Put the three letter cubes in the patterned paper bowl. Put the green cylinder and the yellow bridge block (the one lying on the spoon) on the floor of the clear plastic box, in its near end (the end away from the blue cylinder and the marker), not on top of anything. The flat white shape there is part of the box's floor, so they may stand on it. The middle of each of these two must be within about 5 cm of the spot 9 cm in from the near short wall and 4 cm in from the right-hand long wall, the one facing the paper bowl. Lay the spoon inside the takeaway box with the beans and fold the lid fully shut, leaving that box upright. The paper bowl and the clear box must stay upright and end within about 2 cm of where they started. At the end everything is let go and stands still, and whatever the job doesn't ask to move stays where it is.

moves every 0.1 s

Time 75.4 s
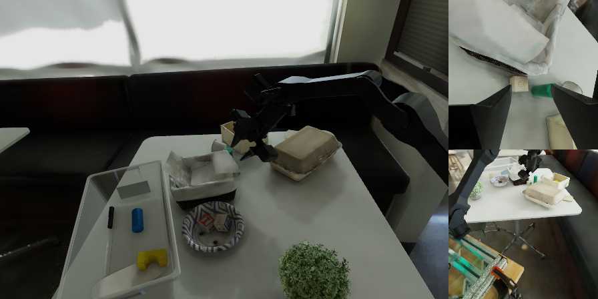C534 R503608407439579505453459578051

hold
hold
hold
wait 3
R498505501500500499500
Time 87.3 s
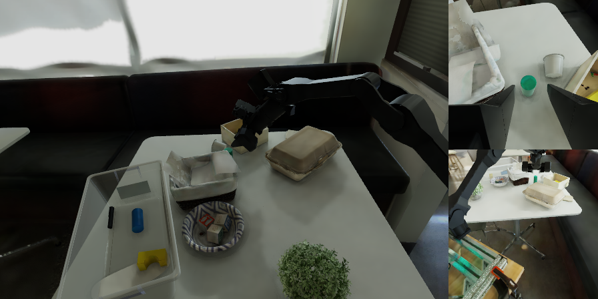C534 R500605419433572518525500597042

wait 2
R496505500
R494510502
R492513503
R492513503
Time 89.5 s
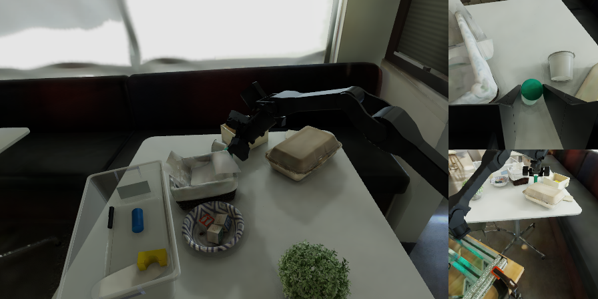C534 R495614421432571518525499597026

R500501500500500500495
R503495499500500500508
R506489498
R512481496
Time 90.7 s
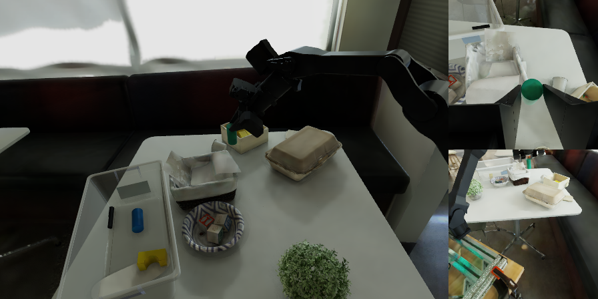C534 R498582403431572513504486599026

R487474474507492497500
R493485486505496498500
R497495496
hold
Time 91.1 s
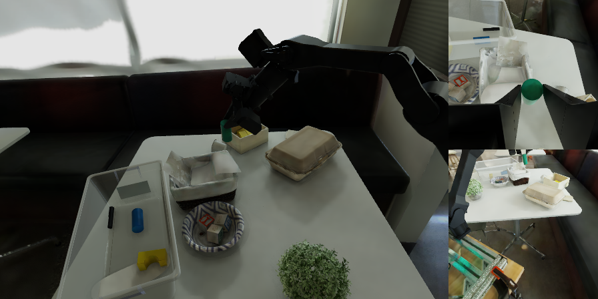C534 R496577398432573512498481598026

hold
hold
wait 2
R492500492500499501500
R469502470499496503500
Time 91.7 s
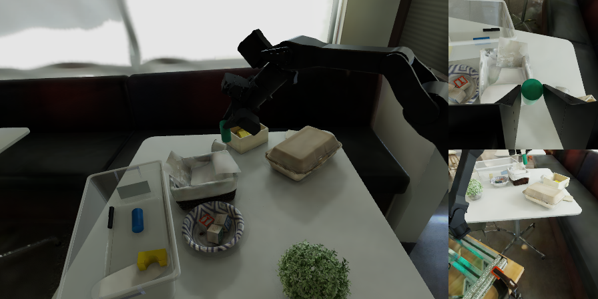C534 R493577396432572512497481598026

R441507438496492505500
R423510408494489506500
R420511386493487506500
R428511375492486506500
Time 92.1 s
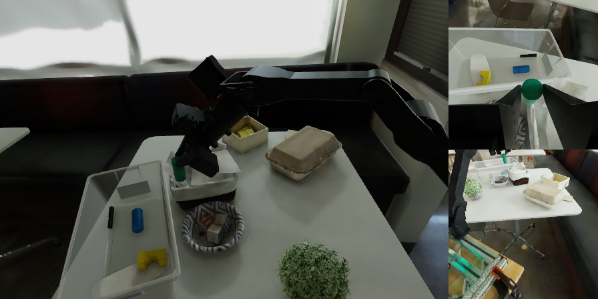C534 R464581357426567495483488598026

R444509377492487506500
R462508396493490505500
R480505434495494503500
R493503474498498501500
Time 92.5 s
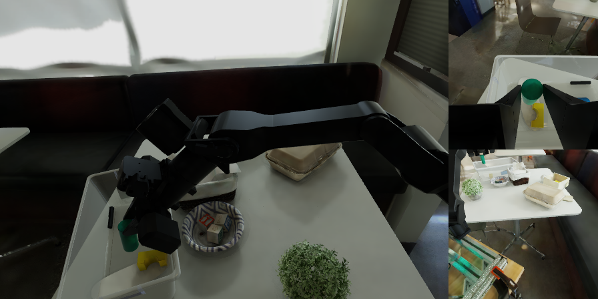C534 R451584321424562481472495596026

R499501497
hold
hold
hold
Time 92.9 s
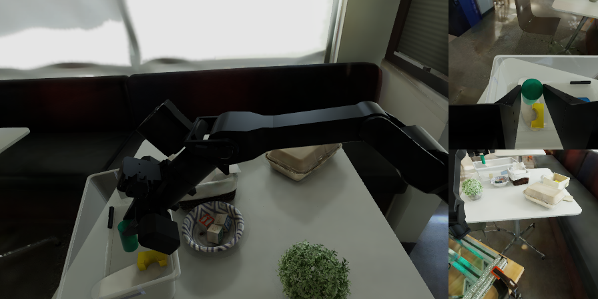C534 R451584322423562482472494596026

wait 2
R500506500500500498500
R500512500499500497500
R499515500
R499515501500500498500
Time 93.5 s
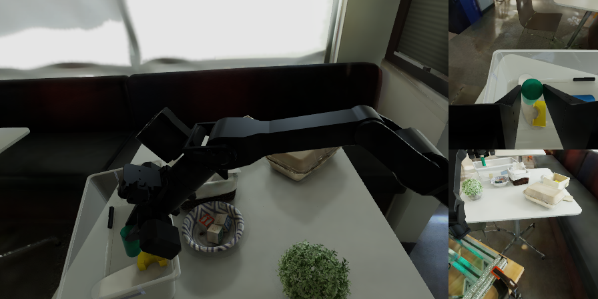C534 R451589321425564481472496596026

R499515500500499497500
R500514500
R500514500500500498500
R499515500500500497500
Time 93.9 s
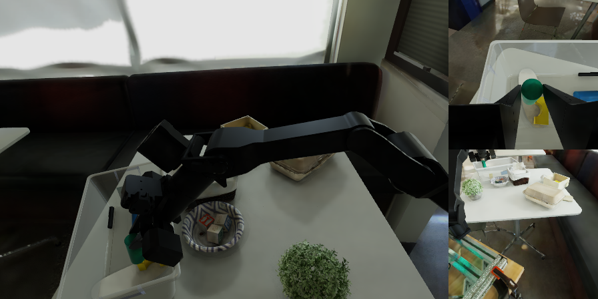C534 R451594322427566480471497596026

R499515501500500497500
R500515500500500497500
R500515499
R499515500500500498500
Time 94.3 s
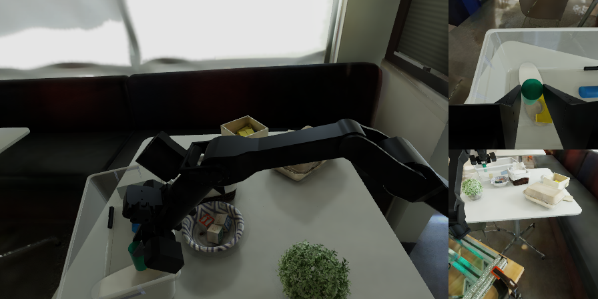C534 R451600322430568480471498596026

R499516500500500497500
R499515500500500497500
R500511500
R500507499500500499500
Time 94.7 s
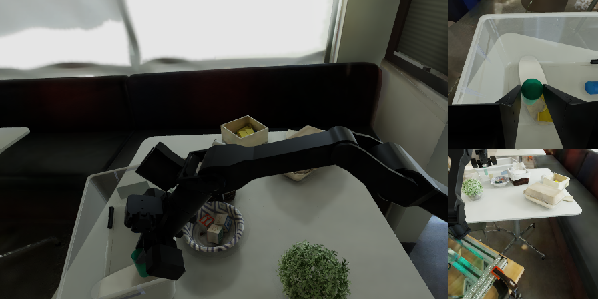C534 R451605322432571480471499596026

R500505499
R499502500
R499501500500500500514
R500500500500500500514
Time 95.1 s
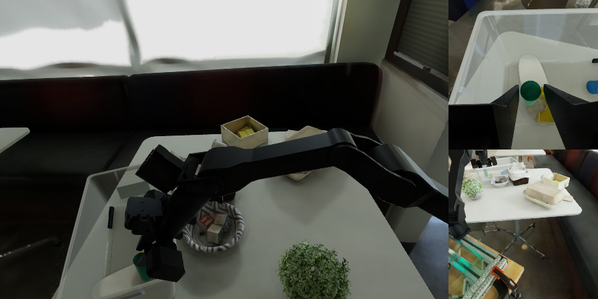C534 R451607322433571480471499596032

R500499500500500500508
hold
hold
hold
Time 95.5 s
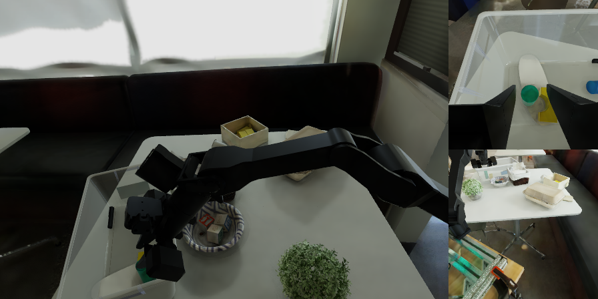C534 R451606322433571480471499596040

hold
R502494500
R503489501
R506479502500500502500
R508471502500500504500
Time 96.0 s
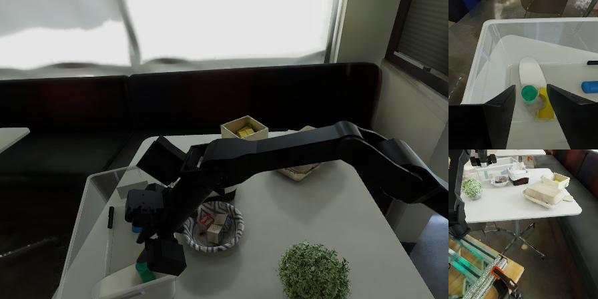C534 R453601322432570480472499596040

R515466502500500501530
R521463502500500497530
R529462500500500497517
R535464500
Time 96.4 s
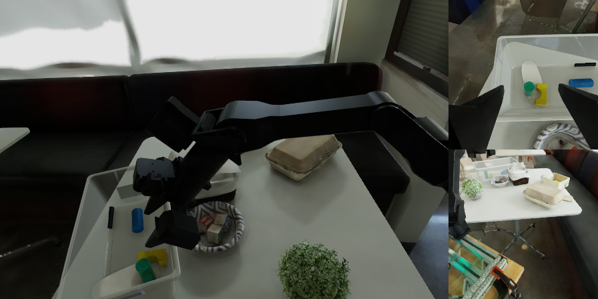C534 R460587323433571480472500596071

R533472500
R528478500
R516489499
R505497499
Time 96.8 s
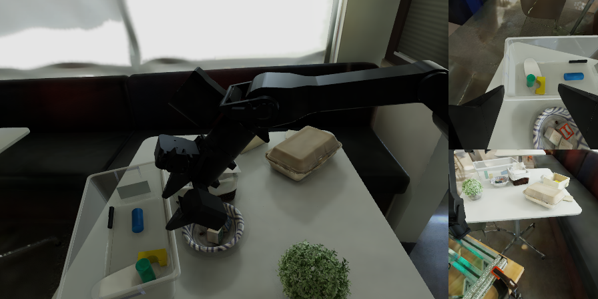C534 R471577323432571481472499596070

hold
hold
hold
hold
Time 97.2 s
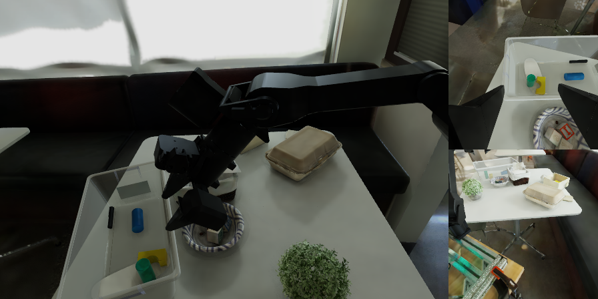C534 R471577323433571481472499596070

hold
hold
hold
hold
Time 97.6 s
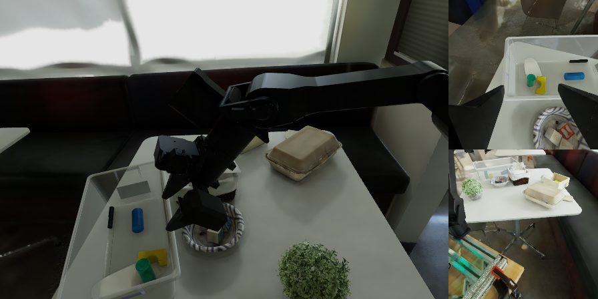C534 R471578323433571481472500596070

hold
hold
hold
hold
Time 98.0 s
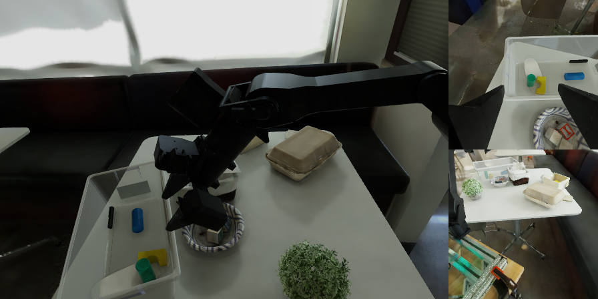C534 R471577323433571481472500596070

hold
hold
hold
hold
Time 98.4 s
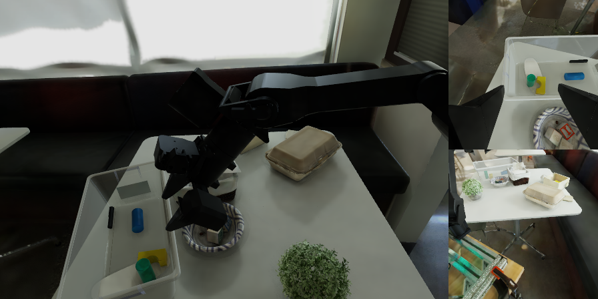C534 R471577323433571481472500596070

done
